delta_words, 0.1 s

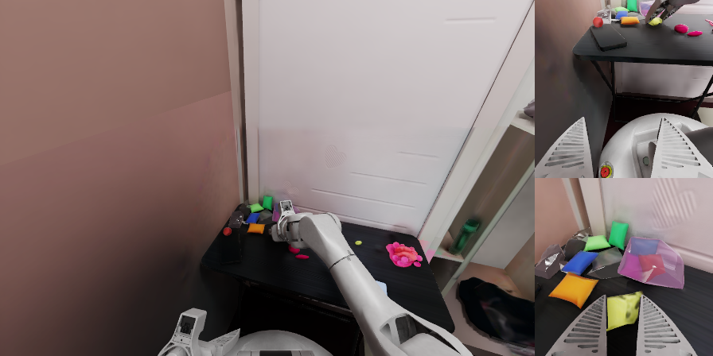R 45 626 651, -13 69 71, 98 0 18, 52. L -145 667 308, 14 71 69, 98 0 -21, 119. Base. Camera 645, 0 50 86, 100 0 0

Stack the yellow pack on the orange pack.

R right 1 up 4 near 1 tipaway 0 close 4 B500500500
